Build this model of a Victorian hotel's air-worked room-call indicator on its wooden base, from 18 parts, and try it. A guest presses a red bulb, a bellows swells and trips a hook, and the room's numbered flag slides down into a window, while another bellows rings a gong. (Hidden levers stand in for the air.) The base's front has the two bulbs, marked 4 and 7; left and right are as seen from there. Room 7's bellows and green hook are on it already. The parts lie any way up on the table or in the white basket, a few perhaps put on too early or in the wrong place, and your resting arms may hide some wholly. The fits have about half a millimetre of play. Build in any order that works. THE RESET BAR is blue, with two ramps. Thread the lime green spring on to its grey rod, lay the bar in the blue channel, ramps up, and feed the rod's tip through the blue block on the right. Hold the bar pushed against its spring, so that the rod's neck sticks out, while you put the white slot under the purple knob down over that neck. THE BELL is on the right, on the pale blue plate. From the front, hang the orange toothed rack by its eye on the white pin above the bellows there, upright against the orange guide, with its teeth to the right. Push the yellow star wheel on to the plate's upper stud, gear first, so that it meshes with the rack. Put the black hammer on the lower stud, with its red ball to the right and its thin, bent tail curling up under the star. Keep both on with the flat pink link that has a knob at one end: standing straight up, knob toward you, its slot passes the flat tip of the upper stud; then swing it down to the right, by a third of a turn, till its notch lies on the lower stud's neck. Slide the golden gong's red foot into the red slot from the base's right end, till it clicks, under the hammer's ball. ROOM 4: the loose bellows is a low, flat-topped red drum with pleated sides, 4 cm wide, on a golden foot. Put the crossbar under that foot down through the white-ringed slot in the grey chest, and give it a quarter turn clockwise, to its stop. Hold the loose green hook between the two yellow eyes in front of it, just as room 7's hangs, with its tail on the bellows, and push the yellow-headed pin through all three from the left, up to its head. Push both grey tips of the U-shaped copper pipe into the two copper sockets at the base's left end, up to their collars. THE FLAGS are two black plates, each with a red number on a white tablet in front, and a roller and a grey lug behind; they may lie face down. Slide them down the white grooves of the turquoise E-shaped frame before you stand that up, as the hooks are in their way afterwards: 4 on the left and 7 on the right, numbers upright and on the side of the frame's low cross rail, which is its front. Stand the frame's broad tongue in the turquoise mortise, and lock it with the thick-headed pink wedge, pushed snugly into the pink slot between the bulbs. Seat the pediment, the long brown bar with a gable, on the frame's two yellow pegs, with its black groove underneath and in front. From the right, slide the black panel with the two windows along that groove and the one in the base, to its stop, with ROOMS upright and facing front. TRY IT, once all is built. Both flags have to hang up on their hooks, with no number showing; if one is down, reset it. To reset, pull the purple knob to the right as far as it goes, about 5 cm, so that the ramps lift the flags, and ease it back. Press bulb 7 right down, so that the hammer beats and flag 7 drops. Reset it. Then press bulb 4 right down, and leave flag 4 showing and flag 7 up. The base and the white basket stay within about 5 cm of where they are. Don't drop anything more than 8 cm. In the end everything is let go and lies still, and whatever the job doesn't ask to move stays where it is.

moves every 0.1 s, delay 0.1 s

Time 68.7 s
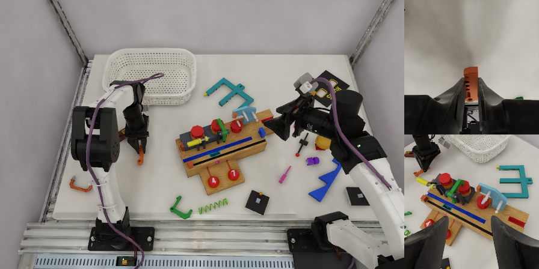C559 R541671369421522558561511579055 L446731375507599485600493503016

R458512477518469527494 L543411497513521478490
R470523474514470522494 L552412492516526474490
R479535471511473518500 L557416488517530471490
R475534474506479511500 L561423484519533470490
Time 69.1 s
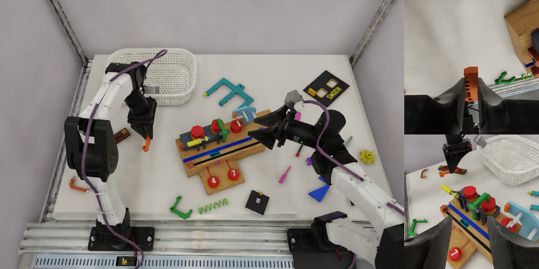C559 R531682365407499536536514592048 L458708377526596497594474479016

R469528479502485507500 L562426484521534469490
R466509483503490504500 L563431484524535468490
R469504485502493502500 L562433485526535467490
R482502492 L562437486528536466490
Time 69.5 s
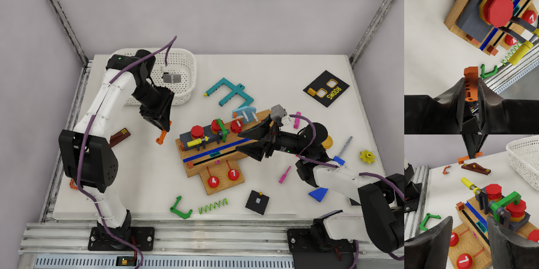C559 R521689358402494520519514597048 L475692373552586501572457446016

R491502499 L562440487529536466490
R497502504499503500500 L562445490532536464490
R498502505499503500500 L562448491534536463490
R498502504499503500500 L561456489535535463490
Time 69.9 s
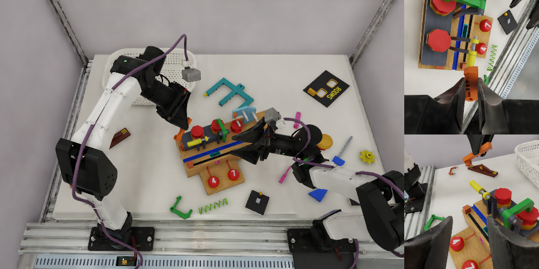C559 R519689357402493518517514598048 L492681369574567497537456418016

R498502504499503500500 L559465486534535463490
R499501503499503500500 L553479483530532466490
R499502503 L546487483527529469490
R500502502 L534494482521523475490
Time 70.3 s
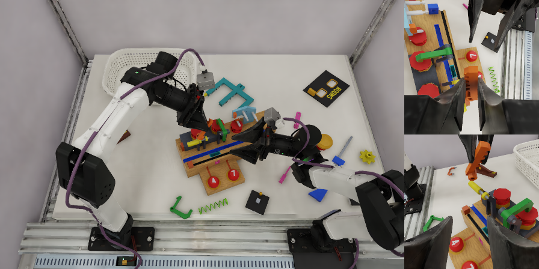C559 R519689358402493520519514597048 L506680364587546485500470405016

R500502501 L525495481516518479490
L517488486513512484490
R500502499 L511482491510508488490
R500502499 L508477495509506490490
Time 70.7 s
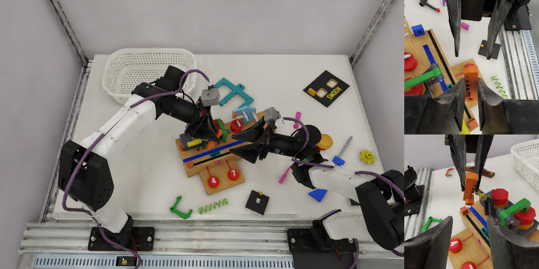C559 R519689358403493521520514597048 L511685361590538478486478404016

R500502499 L506478495507505492490
R500502499 L505479494506504493490
R500502499 L505480494505503493490
R500502499 L505481495505503494490
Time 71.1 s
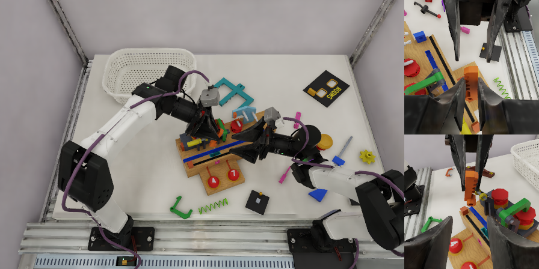C559 R519689358403493521520514597048 L511683360591535477483482403016

R500502499 L503486496503502496490
R500502499 L502494498
hold
L501500502
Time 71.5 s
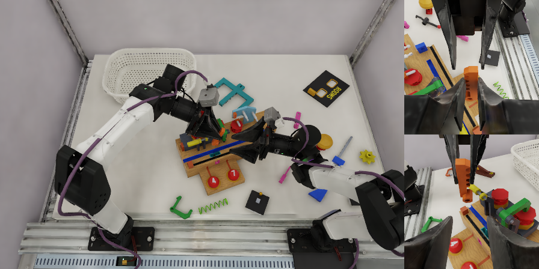C559 R519689358402493521520514597048 L512679359592532476480485403016

L501500502
L501500502
L500501502
L500502502
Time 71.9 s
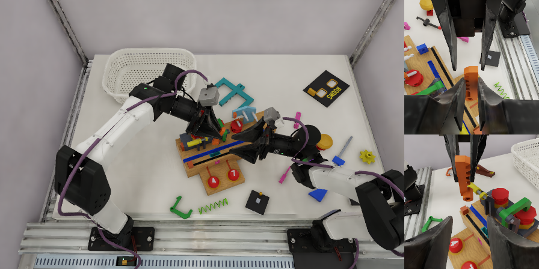C559 R519689358402493521520515597048 L512678359592532476480486403016

L500503501
L500504501
L500504501
L500504501
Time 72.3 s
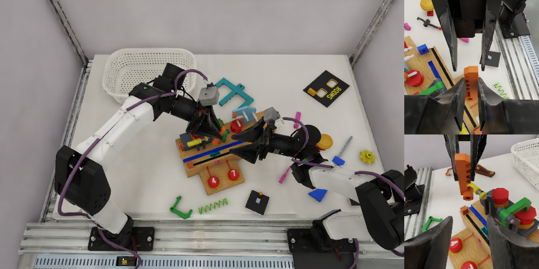C559 R519689358402493521520515597048 L512678359592532477480486403016

L500504501
L500504501
L499503501
L499502501
hold
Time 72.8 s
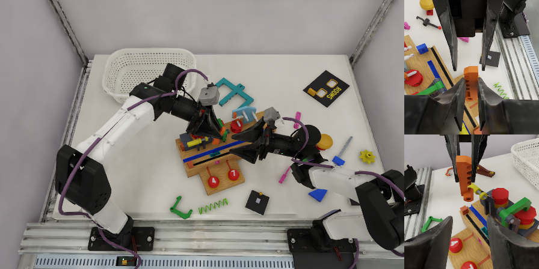C559 R519689358402493521520515597048 L513679359592532476480485403016

hold
R492500502
R485499505500501501500
R480498507
R479493511501502502500
R481485513504503503500
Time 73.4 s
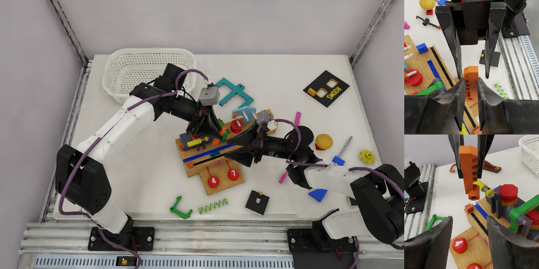C559 R514693357402496518517519597048 L512679359592532476480485403016

R482483513505503503500
R488484511505503503500
R493486510504503503500
R498488510503503503500
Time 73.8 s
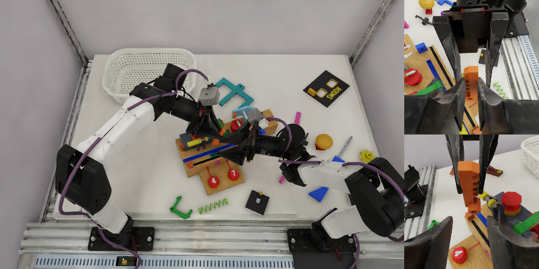C559 R509692358402496518517518597048 L512679359592532476480484403016

R498488509503503503500
R498487509503503503500
R498486509504503503500
R498487507504502503500
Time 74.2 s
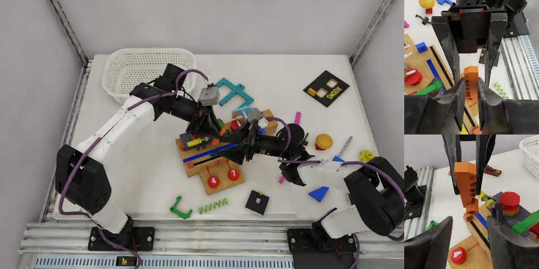C559 R509691359402495519518517597048 L512679359592532476480485403016

R499491505503501502500
R500495502501500501494
R500499501500500500494
R501500500500500500495
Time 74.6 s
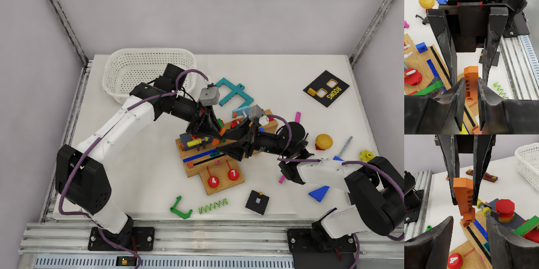C559 R509689360402493520519515597042 L512679359592532476480485403016

hold
hold
hold
R501501500499500500464
R500501500499500500464
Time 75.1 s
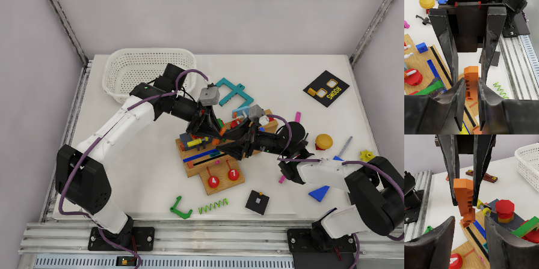C559 R509689360402493520519515597029 L512679359592532476480485403016

R500501499500500500477
R500501499500500500491
R500501500500500500491
R501501500500500500491
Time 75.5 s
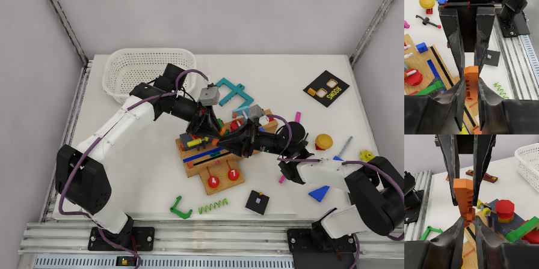C559 R509689360402493520519515597016 L512679359592533476480485403016

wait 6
L501500500500500500525
L500500500500500500525
L500500500500500500522
R500502499
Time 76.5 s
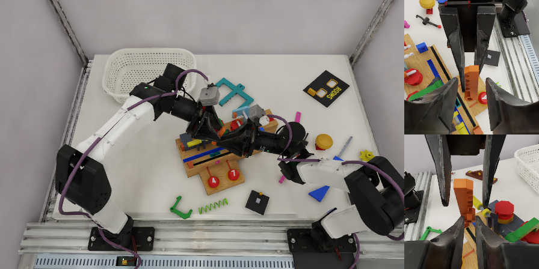C559 R509688360402492520519514597016 L512679359592533476480485403040

R500503499
R500503499
R500503499
R500503499
R500503499
R500503499 L496500499
R500503499 L491500499
R500503499 L486498499499501500500
R500503499 L481496498
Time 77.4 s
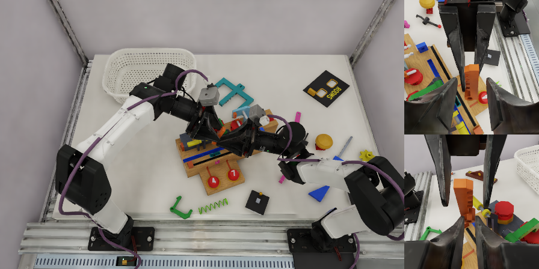C559 R509688360402492520519514597016 L511679360591533477481485403040

R500503500 L477492499
R501503500 L475491498498502499500
R505505503497503498490 L479492499497502499500
R509506505496505498490 L484493499497502498500
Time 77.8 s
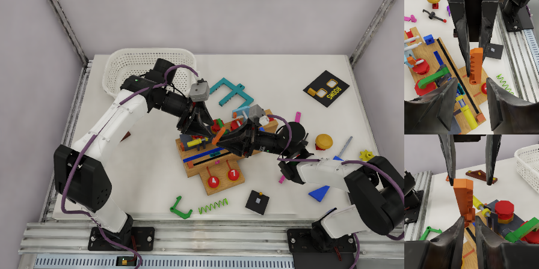C559 R509689360402493520519515597016 L504677363592535480483488402040

R522511509494514496490 L491495495497502498500
R537512516493524496490 L496497492496503498500
R548515522493537493490 L499497491496502497500
R552517527493545491490 L500496492497502497500
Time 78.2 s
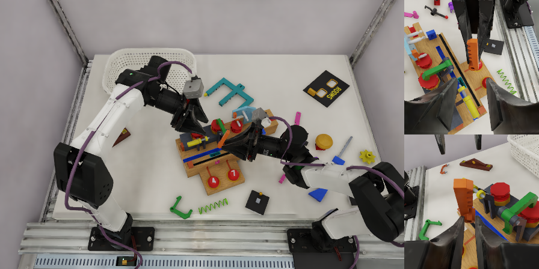C559 R516695361406501535534523591016 L502676364591536479483487402040

R550523529493550486490 L500496493497502497500
R550529530493553482490 L500496493497502497500
R544525529495551480490 L500497494497501498500
R542518531498551479490 L500498496
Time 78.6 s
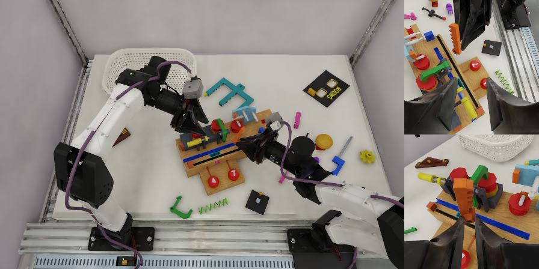C559 R527701366430514570571522567016 L502676363591534477481486403040

R527514539501541483490 L500499498
R509505547505531488490 L499500498
R503506549505521492490
R501506543506514496490
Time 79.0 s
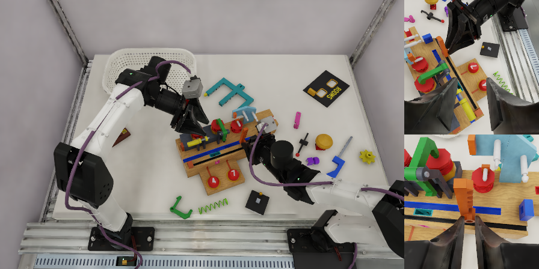C559 R532715374459533585591507541016 L502675362592533477481486403040

R501489531509509501490
R498475525511506504490
R499472519510504504490
R499472518509504504490
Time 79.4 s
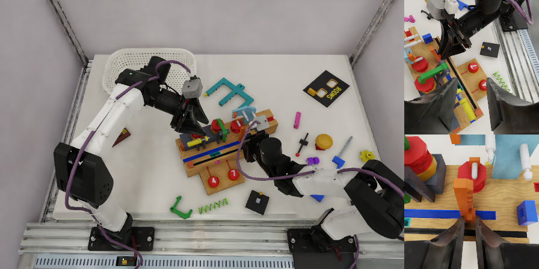C559 R532719377463535586592504538016 L502675362592533477481485403040

R499472518509504504490
R499472518509504504490
R499472518509504504490
R499472518509504504490
R498479513507503503490
R498486508505501502490
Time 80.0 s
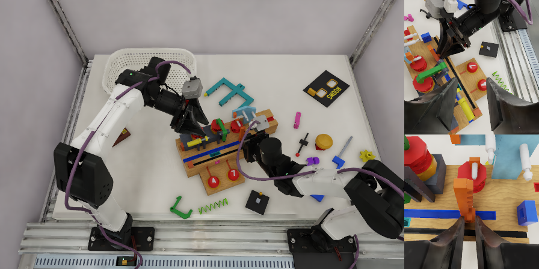C559 R532719377463535586592504538016 L502675362592533477481485403040

R498481505505501503490
R499475503506501503490
R500470501507501504490
R500465499507501505490
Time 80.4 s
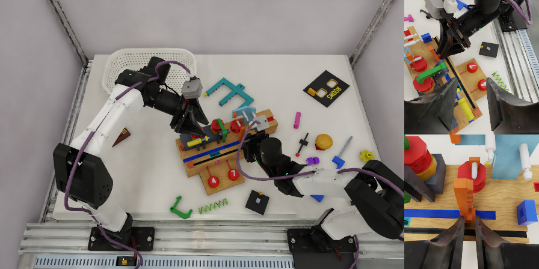C559 R532718377463534586592505538016 L502675362592533477481485403040

R501464498507501505490
R501468496506501504490
R501470495505500503490
R502471495505500503490
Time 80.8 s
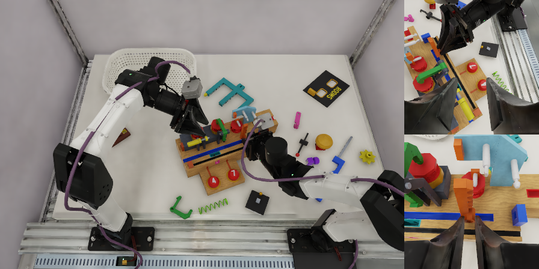C559 R533711376461530587592506539016 L502675362592533477481485403040

R502476497505501503490
R500480499504501503490
R499486501504501502490
R499488502503501501490
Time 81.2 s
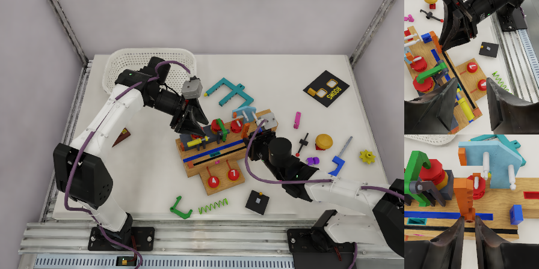C559 R533709374460529587591507540016 L502675362592533477481485403040

R499487502504502502490
R499486502504502502490
R499486503504501502490
R500487503503501502490
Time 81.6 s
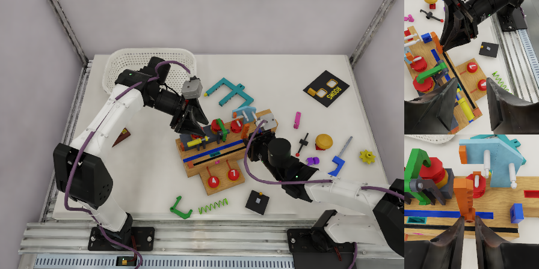C559 R533708374461528587592506539016 L502675362592533477481485403040

R500489504503501502490
R499491503
R499494503
R498494503
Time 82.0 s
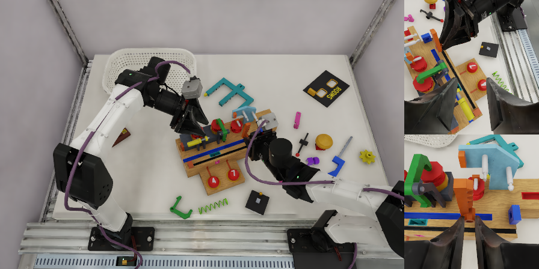C559 R534707374461527588592507538016 L502675362592533477481485403040

R498494503
R498494502
R498496502
R499498501
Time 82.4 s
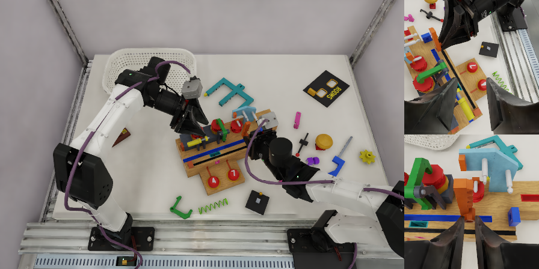C559 R533705375461525589592507539016 L502675362592533477481485403040

hold
hold
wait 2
R499503509501502500490
R498506519503504501490
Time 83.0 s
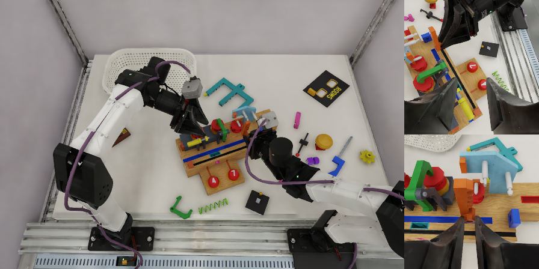C559 R533705375461524589592507539016 L502675362592533477481485403040

R497518523501504499490
R499529524498504496490
R502520516499503497490
R501507510
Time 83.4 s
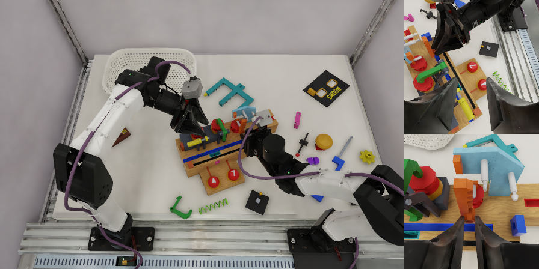C559 R532713381464528589593504536016 L502675362592533477481485403040

R501498504
R501497503
R502500502
R503502502
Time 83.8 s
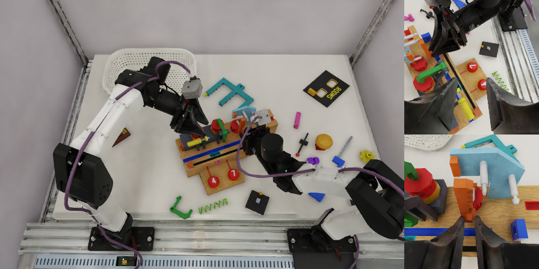C559 R531712382464525590593505536016 L502675362592533477481485403040

R503503501
R502503501
R501503500
R501504499
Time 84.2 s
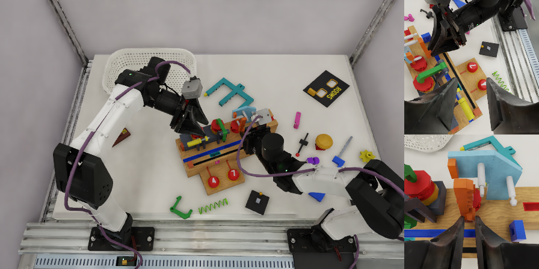C559 R532712382465525590593505535016 L502675362592533477481485403040

R501504499
R501503499
R501503499
R501502499
R501502499
R501502499
R501502499
R501502499
R501502499
R501502499
R501502499
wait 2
R501502499
hold
R500502502
R499502505499501499490
R498502507
R497499507
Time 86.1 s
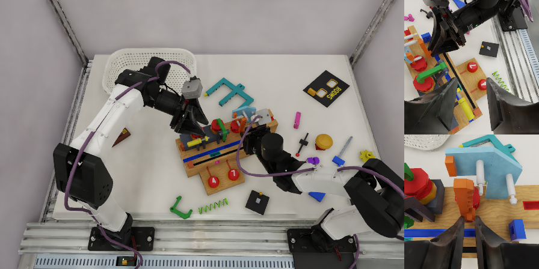C559 R532714382465527590594504535016 L502675362592533477481485403040

R496494508
R495491508
R495490507
R495491506
